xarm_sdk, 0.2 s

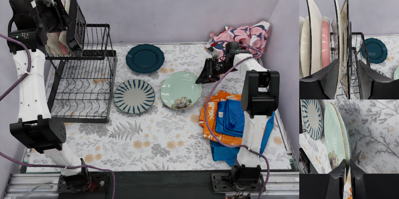R 446 -189 83, 20 77 -61, 24 -64 -73, 7. L 475 329 429, 94 -15 -30, -12 -98 13, 34. Camera -185 18 964, 52 2 -86, 0 -100 -2
right.set_servo_cartesian([446.4, -188.5, 82.7, -130.1, -18.5, 0.0])
right.set_gripper_position(61)
left.set_servo_cartesian([475.2, 328.9, 429.3, 156.6, -70.8, 15.5])
left.set_gripper_position(313)

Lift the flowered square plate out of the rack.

right.set_servo_cartesian([455.2, -196.0, 60.8, -132.8, -20.2, -0.6])
right.set_gripper_position(0)
left.set_servo_cartesian([494.4, 322.7, 418.4, 156.6, -70.1, 15.3])
left.set_gripper_position(310)
